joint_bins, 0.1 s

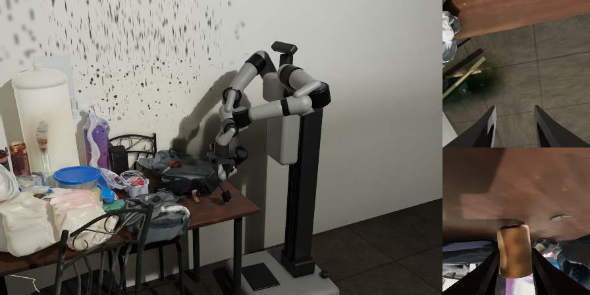R joints -56 -28 -122 -53 -25 53 -67, 431 93 41, 52 -42 -74, 63 77 1, 30. L joints -47 80 -48 -118 -7 20 -74, 410 321 216, 0 0 -100, -100 8 0, 36. Camera 911 1702 867, -32 -88 -34, -94 34 0

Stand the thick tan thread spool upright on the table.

127 128 127 126 127 130 129 72 128 128 128 128 128 128 128 105
